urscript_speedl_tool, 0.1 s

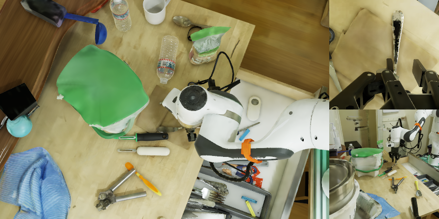R 67 1253 273, 2 100 1, 12 1 -99, 34. Camera 1310, -1 97 25, 100 1 0

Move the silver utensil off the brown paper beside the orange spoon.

speedl(in_tool([-0.003, -0.003, 0.008, 0.00, 0.00, 0.00]), a=5)
rq_move(155)
